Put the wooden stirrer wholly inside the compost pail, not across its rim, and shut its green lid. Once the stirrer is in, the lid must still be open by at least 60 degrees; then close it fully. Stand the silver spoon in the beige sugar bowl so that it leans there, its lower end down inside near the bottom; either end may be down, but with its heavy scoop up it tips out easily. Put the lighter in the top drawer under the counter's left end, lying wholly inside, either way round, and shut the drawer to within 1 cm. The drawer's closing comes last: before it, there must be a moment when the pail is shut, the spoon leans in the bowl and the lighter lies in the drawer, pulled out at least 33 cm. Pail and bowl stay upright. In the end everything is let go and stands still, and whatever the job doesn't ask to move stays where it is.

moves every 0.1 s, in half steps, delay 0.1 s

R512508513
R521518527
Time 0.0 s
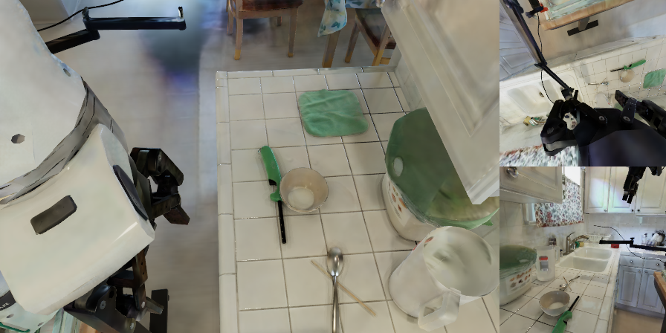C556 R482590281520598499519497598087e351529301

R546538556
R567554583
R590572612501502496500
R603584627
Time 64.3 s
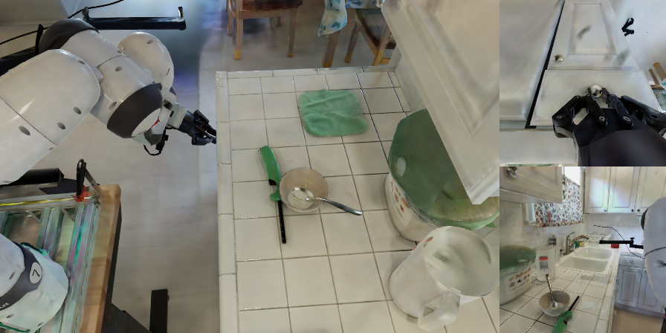C556 R472740443572570505493500600032e439602366

R316522483498500508490
R308522482500500510490
R306522481500500512490
R310522482500500512490
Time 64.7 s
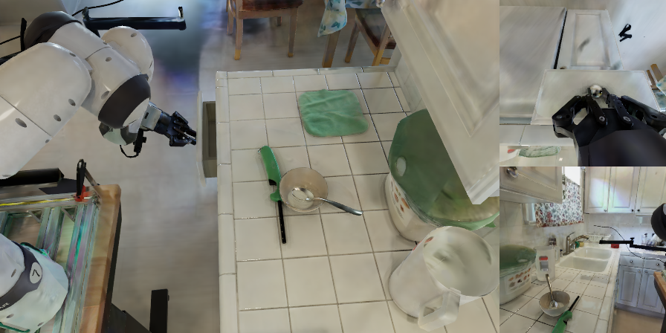C556 R451740442573568505492501600032e432601370

R312522483502500513490
R316522481502500511490
R320522482502500511490
R322522483500502508490
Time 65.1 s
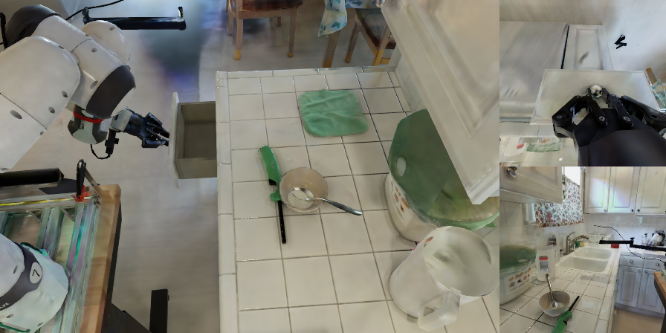C556 R429740440572569505492501600032e424601374

R324522483500502508490
R330522482500502508490
R338522484500502508490
R356522483500504508490
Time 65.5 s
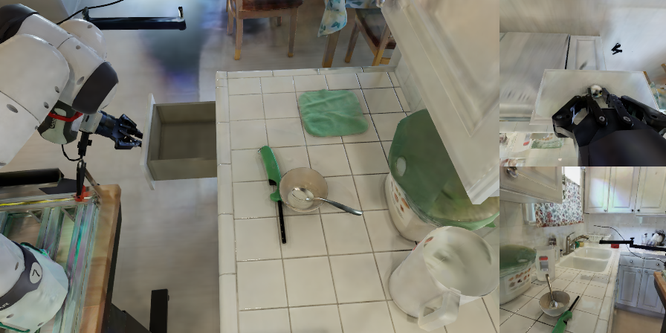C556 R408740439571570506491501600032e415603377

R374522485501504506490
R399522486501504506490
R417522487501504506490e447518508
R441522490501506506490e462514505
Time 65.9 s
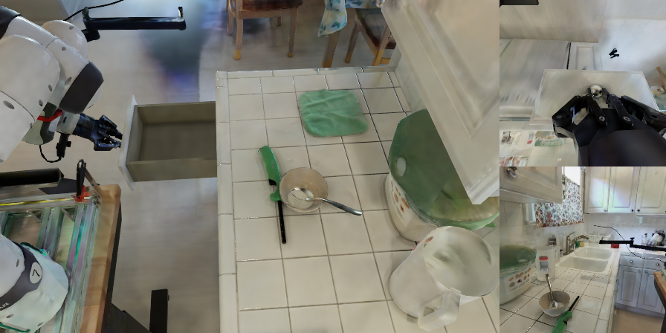C556 R394740438571570507490501599032e408605379

R457522489501506506490
R469522492501506506490
R477522491501506506490
R479522492501506506490
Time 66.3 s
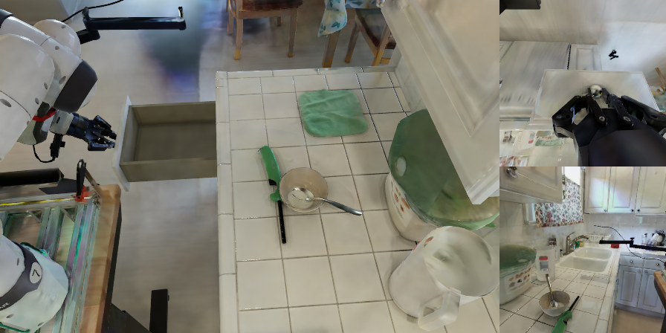C556 R392740438571570507490501599032e405605380

R479522492501506506490
R479522492501506506490
R479522492501506506490
R479522492501506506490
R479522492501506506490
R479522492501506506490
R479522492501506506490
R479522492501506506490
R477522491501506506520
R477522491501506506520
R477522491501506506519
R481516492501506504513
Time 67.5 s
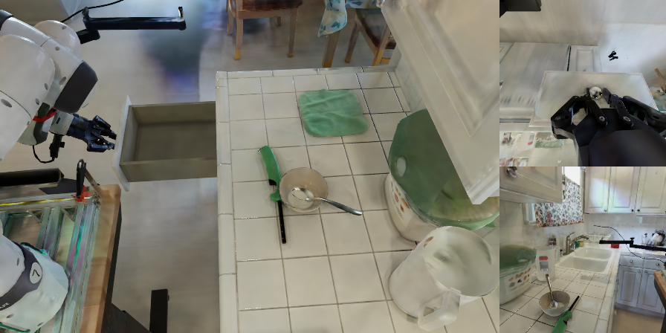C556 R390743437569572506490501600048e405606380

R479508494502504502500
R476504497501502504500
R479514494501502515500
R484526487499502524500
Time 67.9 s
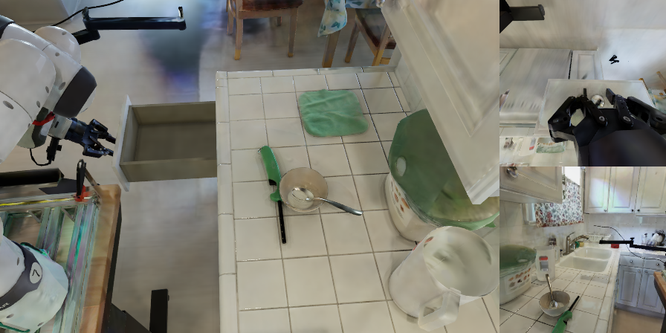C556 R386746436566575505492501600051e405608379

R492534480499502535500e555486491
R499538473495502544500e578484485
R505524466494502548500
R506508462494500552500
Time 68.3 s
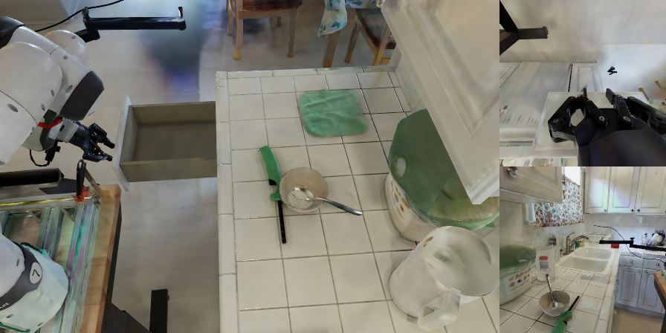C556 R383754435551586504494499600051e411609378

R504488462493496554500
R499472463493494554500
R498454467494494548500
R498442467496492542500
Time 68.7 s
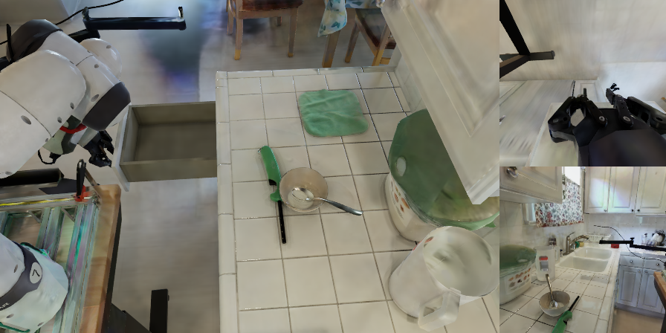C556 R383757432525597502496499600051e425608373

R500418467495492536500e584428460
R502400468496492530500e575414460
R511368467498492522500
R515342464498492518500
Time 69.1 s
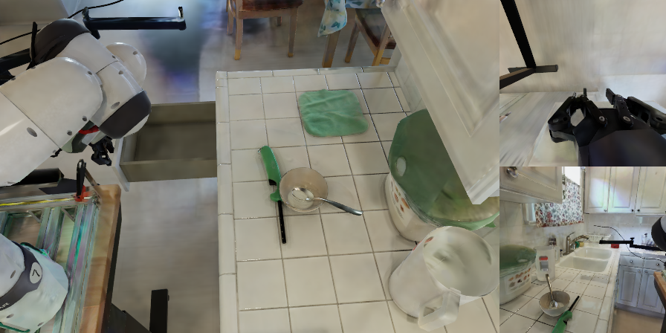C556 R382749430507600501496499600051e437603367

R520332459497490514500
R527332455498490512500
R538352453496490507500
R545374450497490504500e537376438
